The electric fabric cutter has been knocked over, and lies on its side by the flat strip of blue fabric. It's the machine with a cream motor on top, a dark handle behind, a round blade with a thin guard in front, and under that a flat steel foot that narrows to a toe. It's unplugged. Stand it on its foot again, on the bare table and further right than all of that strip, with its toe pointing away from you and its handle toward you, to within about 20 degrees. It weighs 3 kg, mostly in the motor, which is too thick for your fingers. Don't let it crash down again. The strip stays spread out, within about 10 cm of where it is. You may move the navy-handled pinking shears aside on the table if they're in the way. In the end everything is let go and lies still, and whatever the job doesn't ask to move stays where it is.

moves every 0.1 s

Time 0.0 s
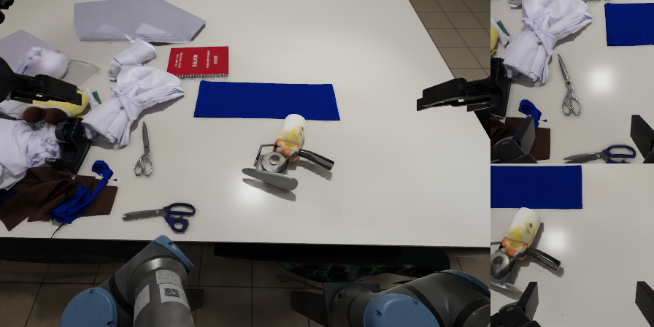C562 R591586325500588548600501498088 L410584330499586551600503497087

R498502503500497500500
R497505505500494500500
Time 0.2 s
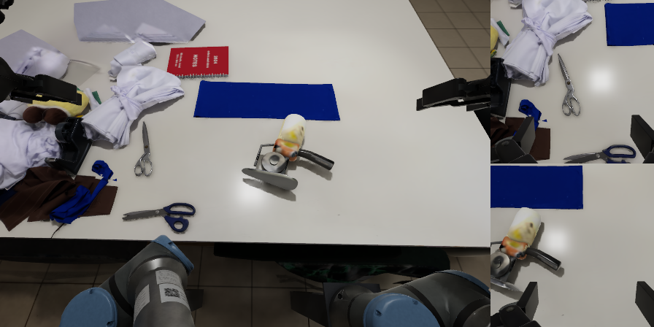C562 R591586326499588548600501500088 L410584330499586551600503497087

R493512513500487500500
R490517518500482500500
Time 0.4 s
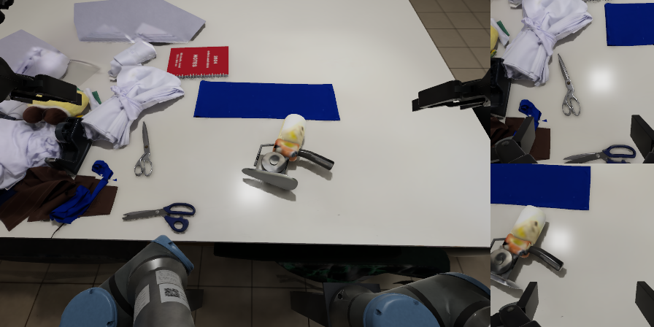C562 R590588328495588548600501509088 L410584330499586551600503497087

R485525528500473501500
R482530532500468501500
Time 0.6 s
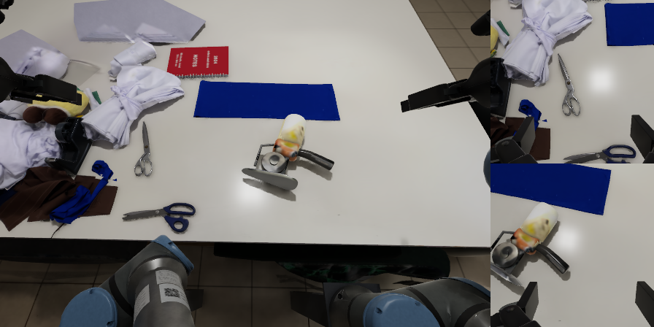C562 R587593333486588546597502526088 L410584330499586551600503497087

R480534536500463501500
R480534536501462500500
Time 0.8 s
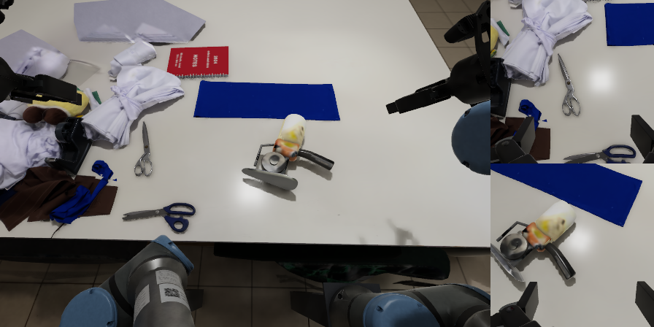C562 R583599339475588542588502548088 L410584330499586551600503497087

R480534537501461501500
R480534538501461501500
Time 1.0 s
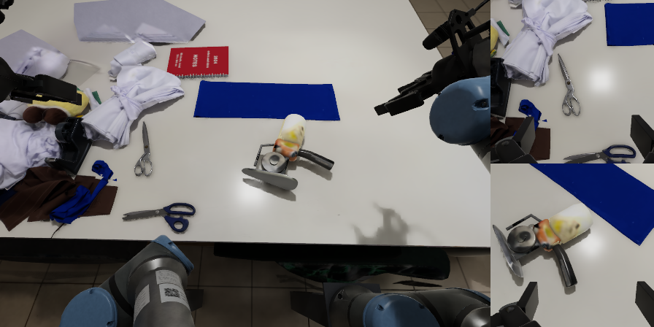C562 R581604345468587537577502563088 L410584330499586551600503497087

R479534538500461501500
R480534537500462501500
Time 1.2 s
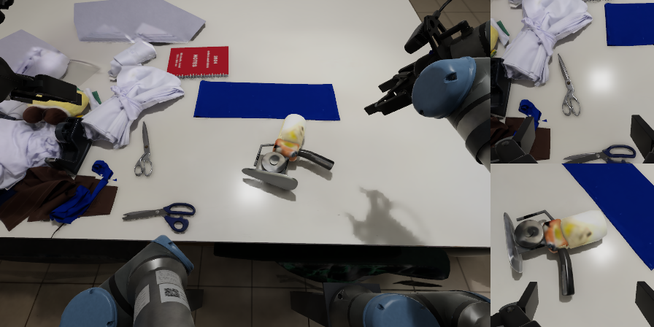C562 R576612353457587525554502584088 L410584330499586551600503497087

R480534537500462501500
R480534537501462501500
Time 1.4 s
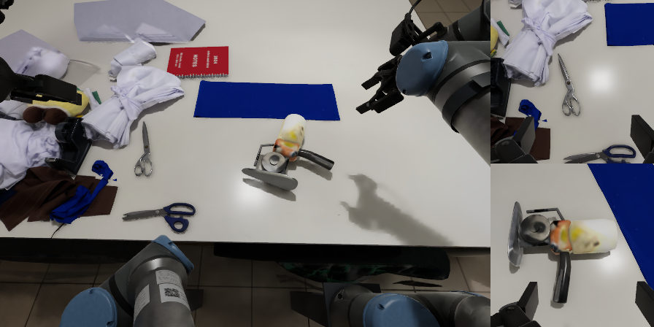C562 R572618360452587514533503594088 L410584330499586551600503497087

R480534537501461501500
R479534536501461501500
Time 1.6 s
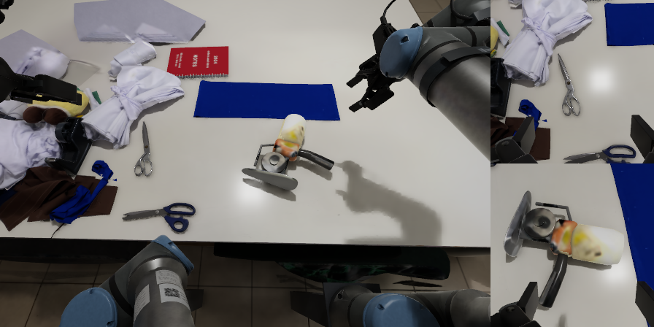C562 R570623365450586506515502599088 L410584330499586551600503497087

R480534537500461501500
R480535537500461500500
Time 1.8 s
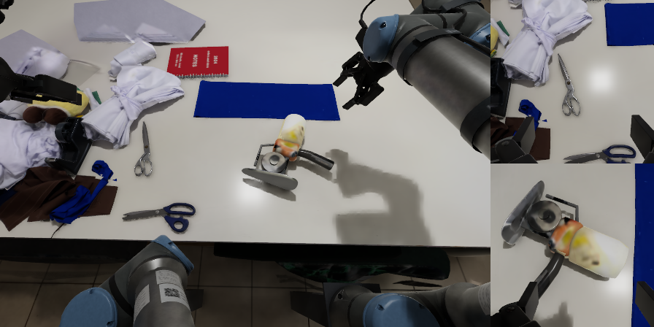C562 R566629372449586493490502599088 L410584330499586551600503497087

R480535537500461500500
R480535536501461501500
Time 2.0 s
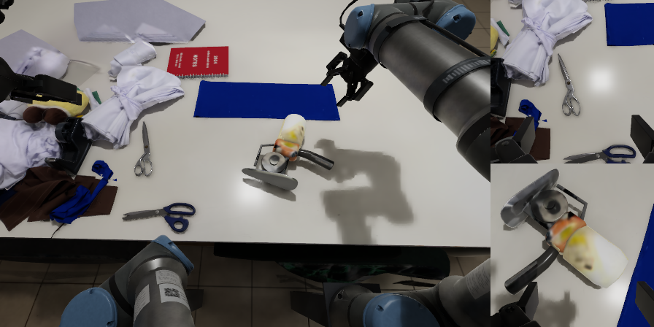C562 R563635379453586481466502594088 L410584330499586551600503497087

R480535537501461501500
R481535537500461501500
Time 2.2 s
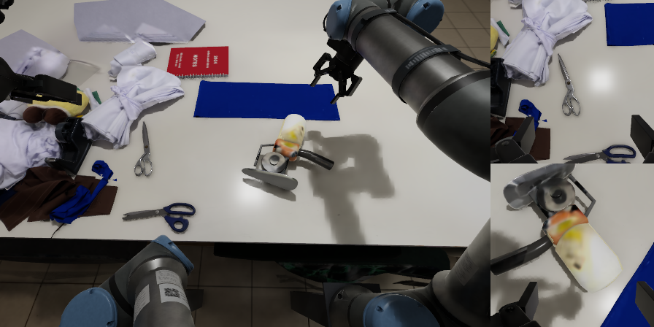C562 R559641385458586471444501583088 L410584330499586551600503497087

R482535536500462500500
R482534535500463501500
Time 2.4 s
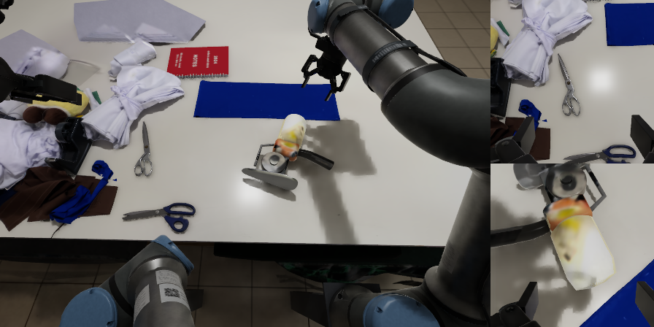C562 R555649393469586459422501562088 L410584330499586551600503497087

R485529530501469501500
R487524525500474501500
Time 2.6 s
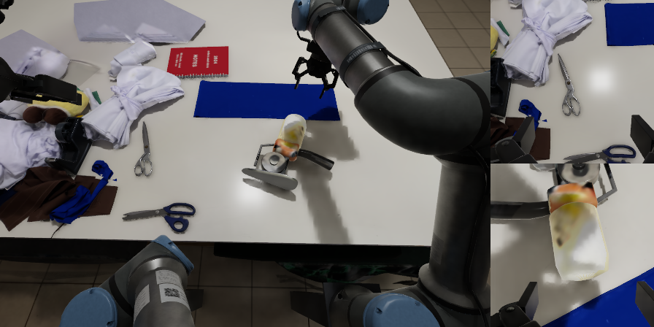C562 R553653398475586455413500549088 L410584330499586551600503497087

R492516516500483500500
R493512512500488500500
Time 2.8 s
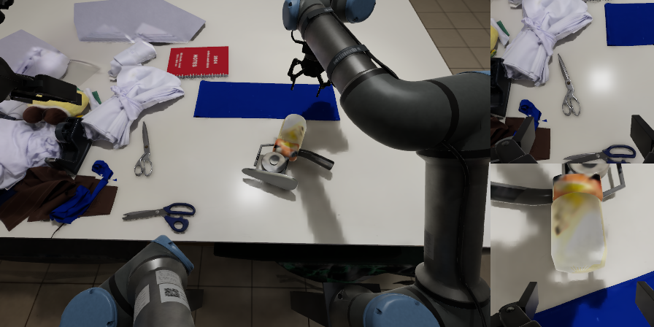C562 R551656402481586452407500536088 L410584330499586551600503497087

R497506505500495500500
R498503502
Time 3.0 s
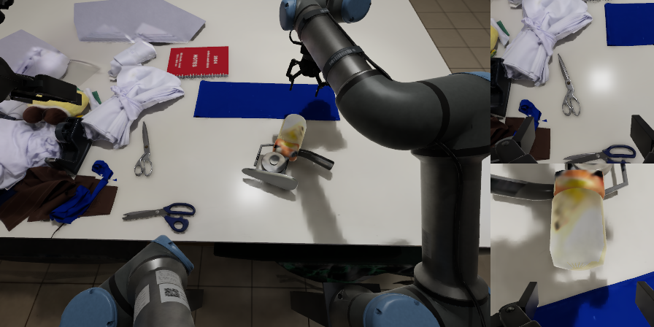C562 R550657403483586452406500533088 L410584330499586551600503497087

hold
hold
R500505499
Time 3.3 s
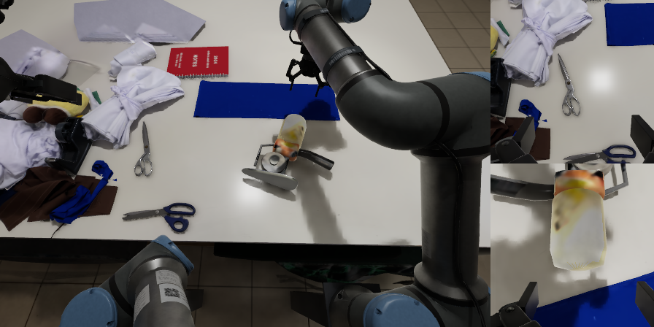C562 R550658403483586451406500533088 L410584330499586551600503497087

R499510497499500500500
R498522492497500501500
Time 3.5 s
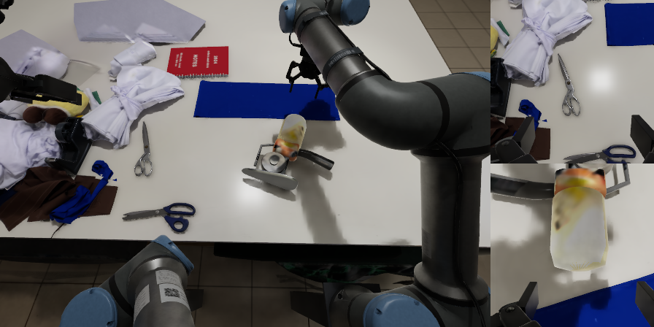C562 R550660402483585451406500533088 L410584330499586551600503497087

R497530489496500502500
R497544484494500502500
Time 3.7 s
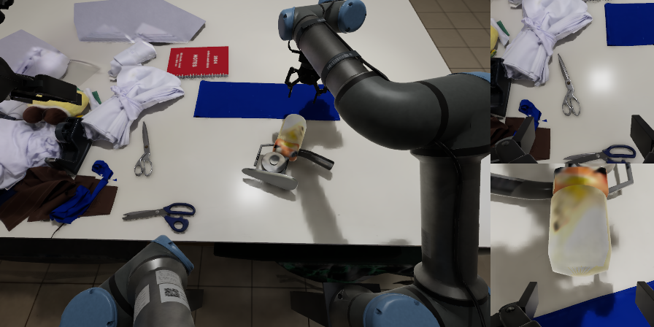C562 R550666400482584448406500533088 L410584330499586551600503497087

R497551483493500502500
R497549482494500502500
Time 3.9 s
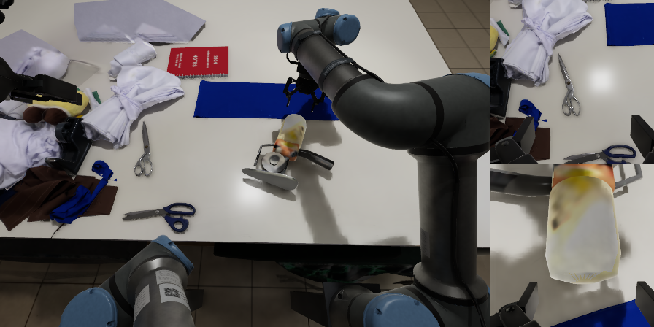C562 R549675397481581445406500533088 L410584330499586551600503497087

R496543483495500502500
R496528485497500501500
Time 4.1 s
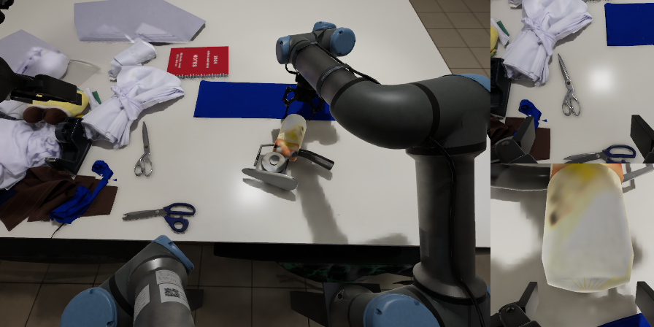C562 R549682393480579443406500533088 L410584330499586551600503497087

R495519488
R496511491
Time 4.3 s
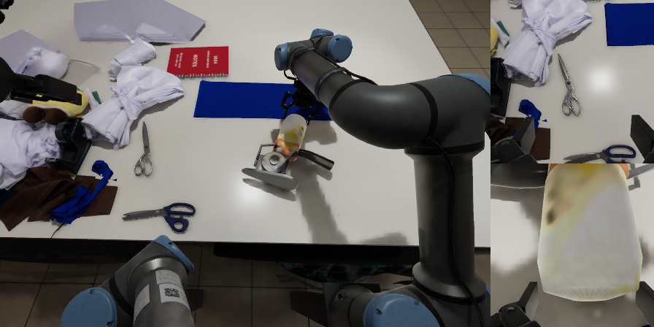C562 R548685392480579442406500533088 L410584330499586551600503497087

R497506494
R498502496
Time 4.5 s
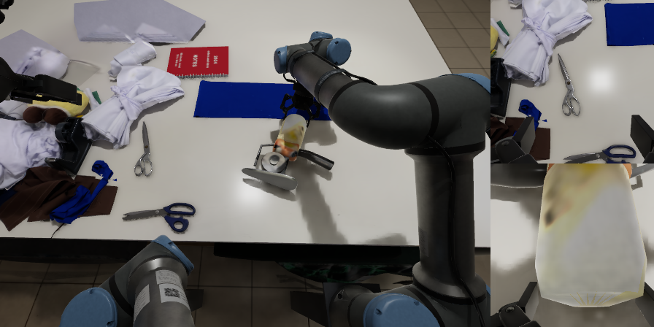C562 R547687390480579442406500533088 L410584330499586551600503497087

R498502496
R499500498
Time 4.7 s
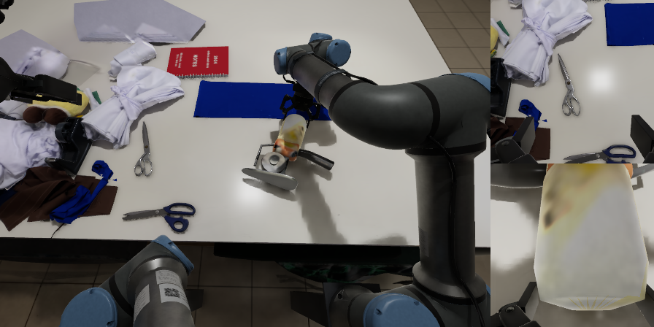C562 R547687390480579442406500533088 L410584330499586551600503497087

hold
R499498501500500500460
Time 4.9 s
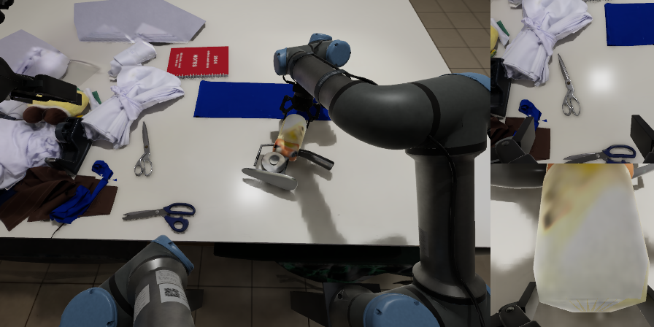C562 R547687389480579442406500533087 L410584330499586551600503497087

R499498501500500500460
R499499500500500500460
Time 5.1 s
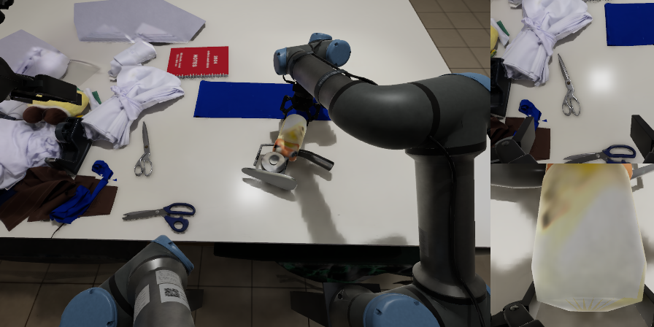C562 R547687390480579442406500533084 L410584330499586551600503497087

R500499500500500500460
R500499500500500500460
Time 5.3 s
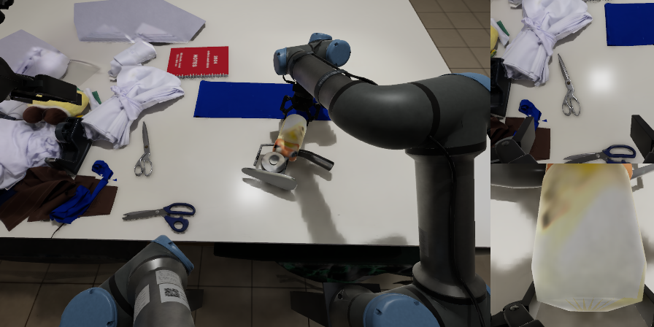C562 R547687390480579442406500533084 L410584330499586551600503497087

R500499500500500500460
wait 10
R500497500501500500490
R499494500502500500490
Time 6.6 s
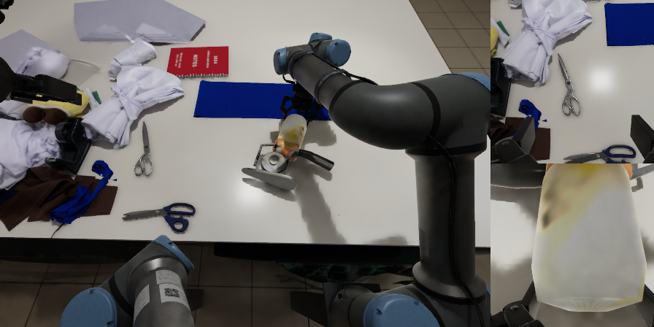C562 R547687389480579442406500533084 L410584330499586551600503497087

R499487498505500499490
R499482497507501498490
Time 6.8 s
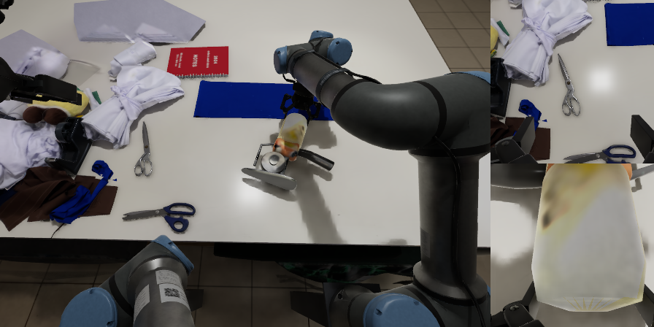C562 R547685389480580443406500533084 L410584330499586551600503497087

R499475495509501497490
R498472494509500496490
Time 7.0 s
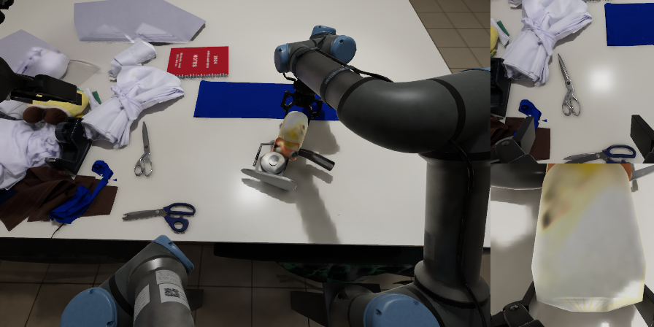C562 R547681389481583448406500534084 L410584330499586551600503497087

R497468492510500496490
R497467491511500496490
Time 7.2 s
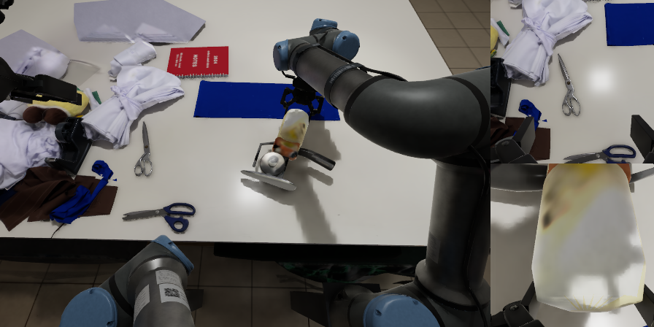C562 R546675387484587453406500533084 L410584330499586551600503497087

R496465488511500496490
R495464486512500496490
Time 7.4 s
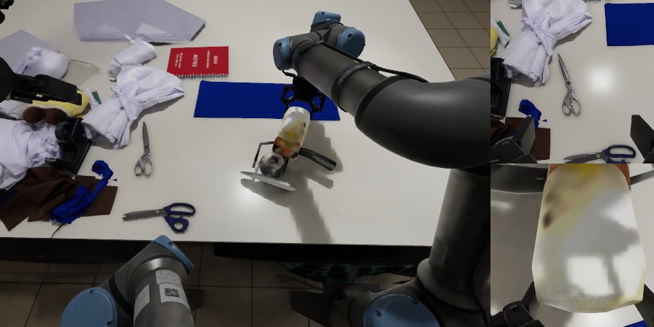C562 R546668385486590460406500533084 L410584330499586551600503497087

R493462481512500496490
R493462479512500496490
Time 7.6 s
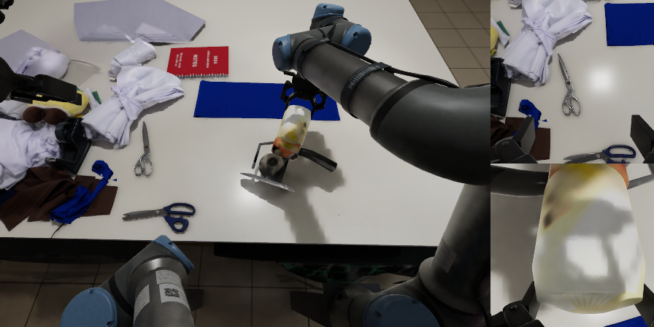C562 R544660381489594468406500533084 L410584330499586551600503497087

R491462475511500496490
R491464474511500496490
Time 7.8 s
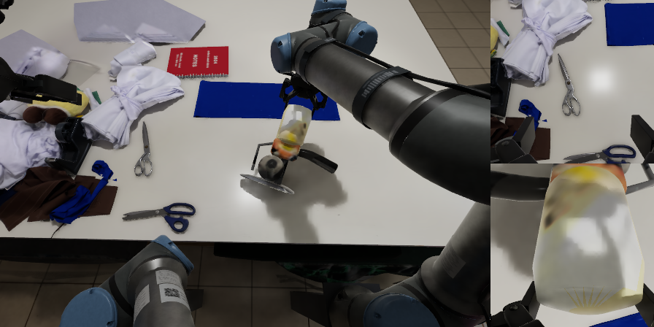C562 R543654378491596473406500533084 L410584330499586551600503497087

R490466470510500497490
R489468469510500497490
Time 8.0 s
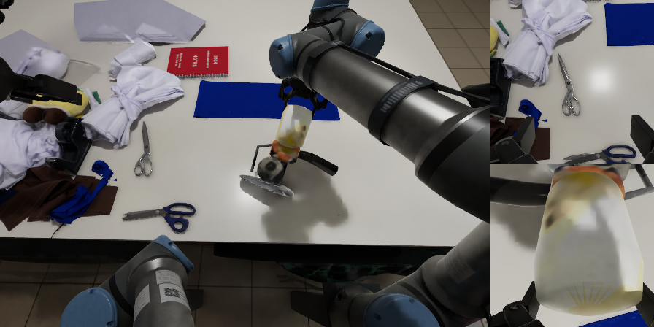C562 R541646371494598481406500533084 L410584330499586551600503497087

R489472468508500498490
R489475469508500498490
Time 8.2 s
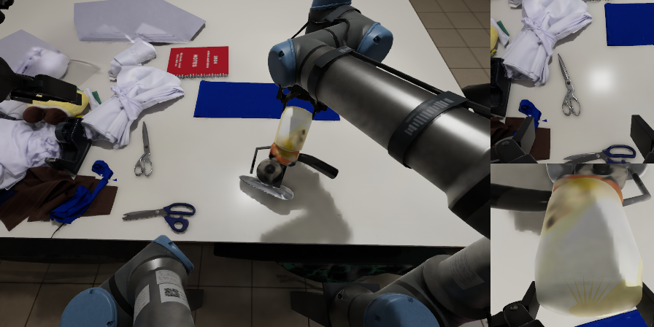C562 R539642366495599485406500533084 L410584330499586551600503497087

R490480472506500498490
R490483472506500498490
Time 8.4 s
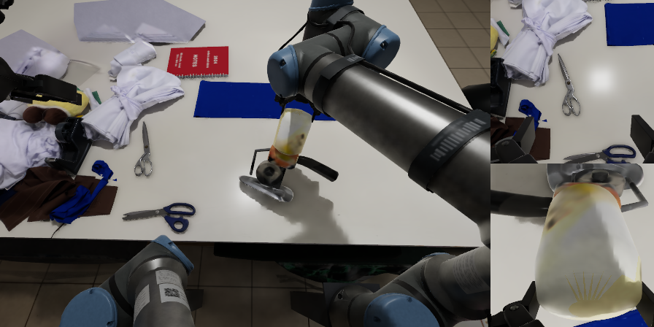C562 R537637360496599490406500533084 L410584330499586551600503497087

R491487475504500498490
R491489475504500499490
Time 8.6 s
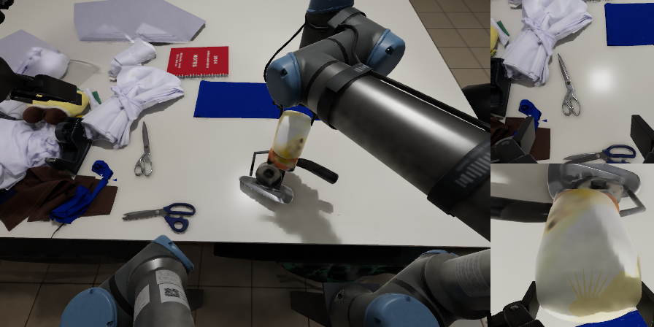C562 R535635355497600492406500533084 L410584330499586551600503497087

R492491479503500499490
R493493479503500499490
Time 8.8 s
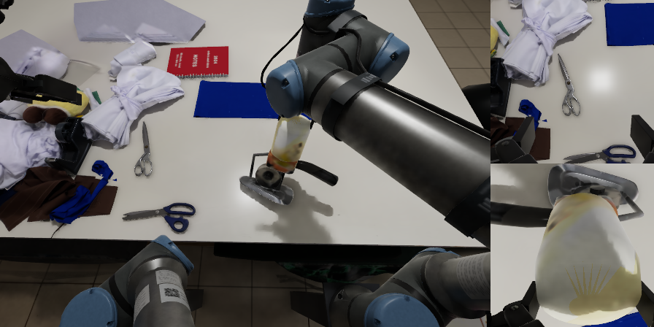C562 R533633351498600494406500533084 L410584330499586551600503497087

R493494481
R494495481502501499490
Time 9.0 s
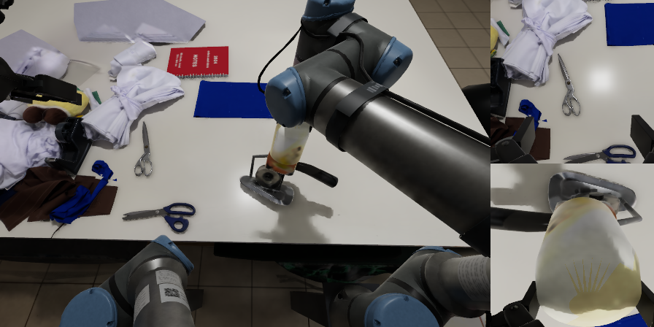C562 R532632347498600495406500533084 L410584330499586551600503497087

R494496482
R494497482502500499490
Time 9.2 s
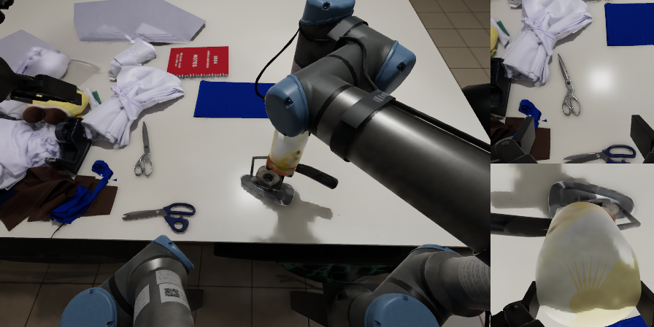C562 R531631344499600496406500534083 L410584330499586551600503497087

R493497482
R493498482502500499490
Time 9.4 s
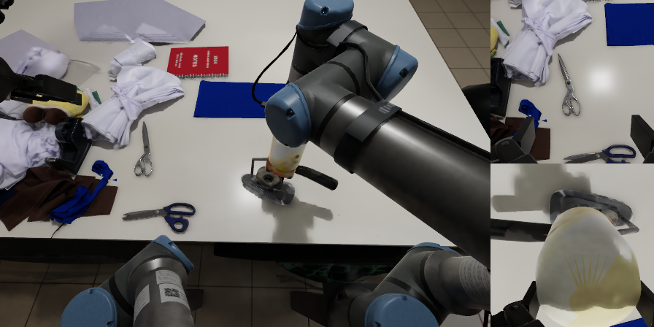C562 R530630341499600497406500533083 L410584330499586551600503497087

R493498482
R500500500500500500490
